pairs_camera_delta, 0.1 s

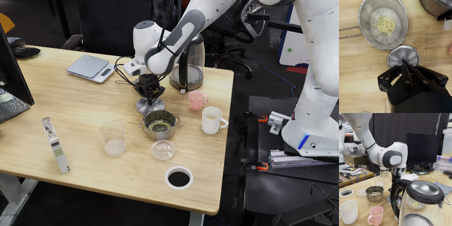R -79 -45 1244, 2 74 68, 95 19 -23, 4. Camera 842, 0 -73 -69

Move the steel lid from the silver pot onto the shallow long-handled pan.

position x=+1 y=-31 z=-31 rotation rx=+0.3 ry=+0.3 rz=+0.3 grip=-4
